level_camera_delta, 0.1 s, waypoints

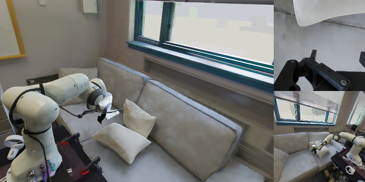R -265 968 1240, -15 97 19, -70 3 -72, 79. Camera 1059, 2 45 89, 100 -4 0

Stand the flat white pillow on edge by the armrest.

R512539505502505499499
